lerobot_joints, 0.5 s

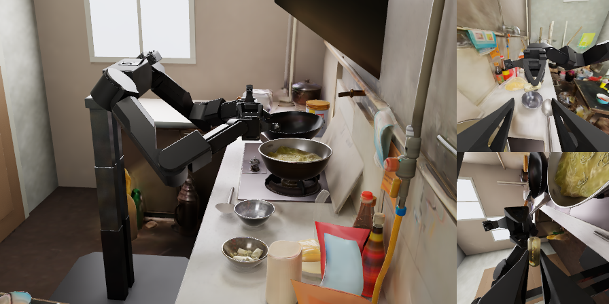R joints -51 31 40 -90 -130 -29 65, 467 -54 311, -10 96 -26, 1 -26 -97, 16. L joints 42 -24 -32 84 66 -52 -36, 464 16 321, 11 -99 -8, -99 -11 -1, 61. Camera 567 -1764 830, -10 93 -34, 99 11 0
{"right_j1.pos": -50.5, "right_j2.pos": 31.4, "right_j3.pos": 40.5, "right_j4.pos": -89.7, "right_j5.pos": -129.9, "right_j6.pos": -29.3, "right_j7.pos": 65.3, "right_grip.pos": 16, "left_j1.pos": 42.5, "left_j2.pos": -24.0, "left_j3.pos": -32.4, "left_j4.pos": 83.6, "left_j5.pos": 66.4, "left_j6.pos": -51.6, "left_j7.pos": -36.4, "left_grip.pos": 61}

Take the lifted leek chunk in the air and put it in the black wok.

{"right_j1.pos": -50.7, "right_j2.pos": 32.0, "right_j3.pos": 40.4, "right_j4.pos": -90.0, "right_j5.pos": -129.5, "right_j6.pos": -29.4, "right_j7.pos": 65.4, "right_grip.pos": 12, "left_j1.pos": 42.6, "left_j2.pos": -23.3, "left_j3.pos": -33.1, "left_j4.pos": 83.3, "left_j5.pos": 66.0, "left_j6.pos": -51.6, "left_j7.pos": -36.6, "left_grip.pos": 62}
